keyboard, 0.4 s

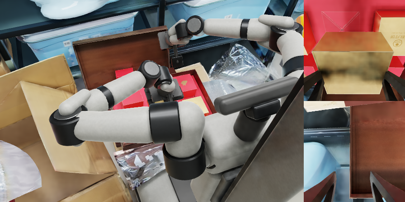R 73 959 908, -7 84 54, -98 5 -20, 47. L 35 954 623, -11 98 15, -95 -6 -31, 76. Camera 1082, 0 84 55, 100 0 0

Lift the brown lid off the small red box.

R> a1 r1 w23 i2 e1 j1 x6 L> d18 f6 w1 x3
